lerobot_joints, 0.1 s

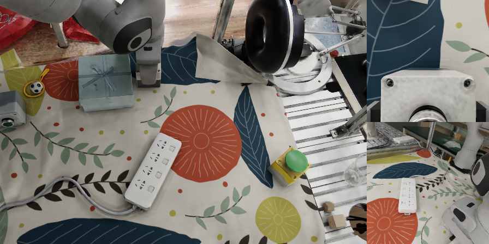R joints 19 44 9 -102 -11 145 89, 573 303 70, 0 0 -100, -16 -99 0, 78. Camera 478 -265 822, 18 43 -89, 97 -23 8
{"j1.pos": 18.8, "j2.pos": 43.9, "j3.pos": 9.4, "j4.pos": -102.4, "j5.pos": -11.0, "j6.pos": 145.2, "j7.pos": 89.1, "grip.pos": 100}

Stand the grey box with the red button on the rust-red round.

{"j1.pos": 19.3, "j2.pos": 43.8, "j3.pos": 9.0, "j4.pos": -102.5, "j5.pos": -11.3, "j6.pos": 145.3, "j7.pos": 90.0, "grip.pos": 77}
